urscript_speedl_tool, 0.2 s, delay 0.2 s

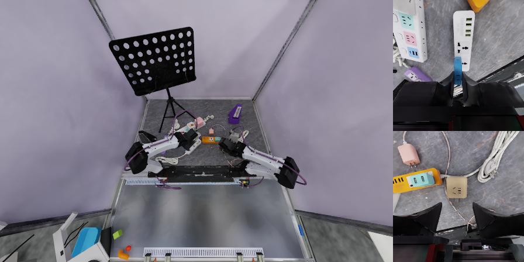R 239 863 324, 15 77 62, 97 1 -25, 85. L -74 855 331, 17 93 31, 71 10 -70, 16. Camera 941, -1 88 48, 100 1 0

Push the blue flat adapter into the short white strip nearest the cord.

speedl(in_tool([0.000, 0.000, 0.000, 0.00, 0.00, 0.00]), a=5) # right
rq_move(12) # right
speedl(in_tool([-0.006, 0.001, 0.019, 0.00, 0.00, 0.00]), a=5) # left
rq_move(253) # left
